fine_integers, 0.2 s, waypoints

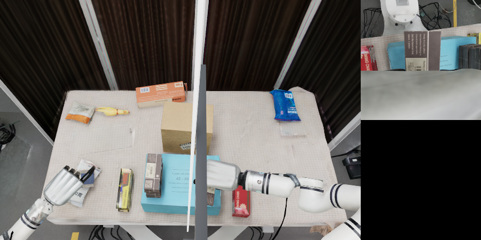R 272 -54 242, -14 27 -95, 12 96 26, 46, tips -19 87 125, -34 125 144, -31 76 88, -43 78 70, -59 76 60. L 300 362 207, 56 -34 -76, 43 -66 61, 88, tips 2 72 139, 15 145 149, 19 75 87, 34 77 76, 49 78 63. Camera -33 17 1200, 49 2 -87, 3 -100 -1
27216,-5402,24212,-1563,-29501,-4031,4639,-1887,8663,12474,-3400,12483,14402,-3077,7593,8848,-4293,7802,6989,-5891,7595,6046,29990,36193,20651,23853,8353,6008,8835,220,7150,13927,1475,14546,14921,1933,7539,8687,3392,7674,7553,4898,7845,6292

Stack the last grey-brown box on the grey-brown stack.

28094,-1611,24337,-1211,-29620,-3319,2753,-1892,8650,12490,-3400,12480,14401,-3073,7595,8839,-4293,7802,6989,-5891,7595,6046,29986,36184,20643,23853,8352,6007,8982,218,7177,13910,1487,14471,14932,1929,7541,8678,3391,7674,7552,4898,7845,6292
